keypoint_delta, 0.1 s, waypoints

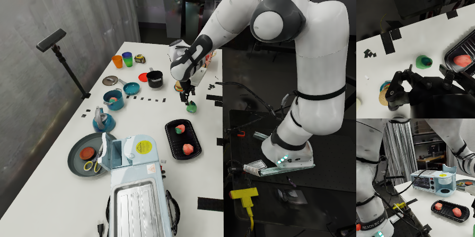R 75 731 736, 26 96 -11, -43 1 -90, 88. Camera 823, 0 78 63, 100 0 0

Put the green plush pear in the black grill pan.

R495545502500499496513497500
